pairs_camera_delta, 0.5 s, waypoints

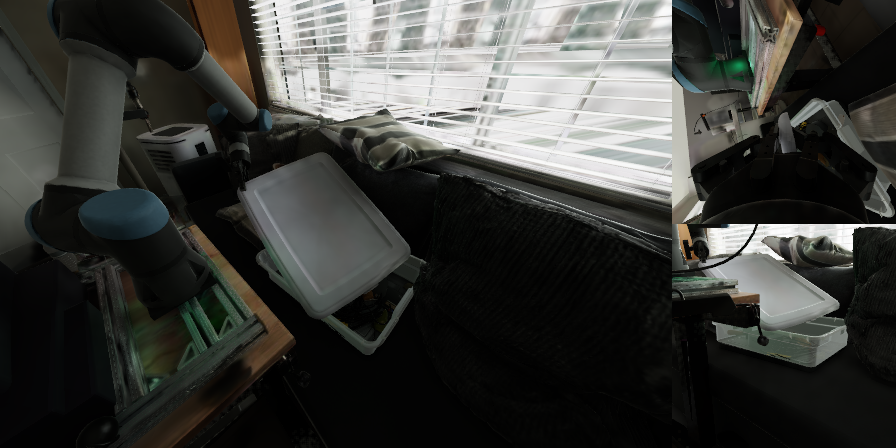R -345 -134 876, 26 88 -40, 4 41 91, 13. Camera 905, -6 -79 -61

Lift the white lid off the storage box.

position x=-83 y=-91 z=+136 rotation rx=+2.3 ry=+6.2 rz=+6.0 grip=-12
